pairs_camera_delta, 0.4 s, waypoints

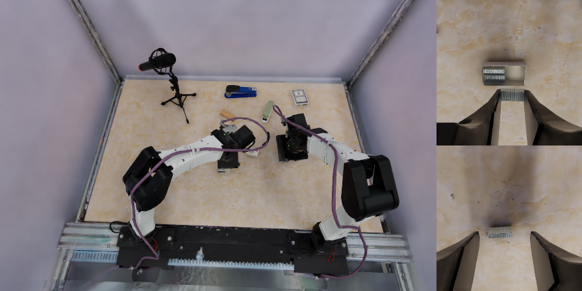R 287 51 967, 2 15 99, 100 -8 0, 56. L 36 75 921, 3 13 99, 100 -1 -2, 24. Camera 913, -1 -46 -89

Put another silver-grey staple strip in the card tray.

R: position x=-4 y=+1 z=+4 rotation rx=+0.6 ry=-2.0 rz=-0.6 grip=+1 | L: position x=+4 y=+10 z=+20 rotation rx=-0.2 ry=-0.3 rz=+1.2 grip=-4
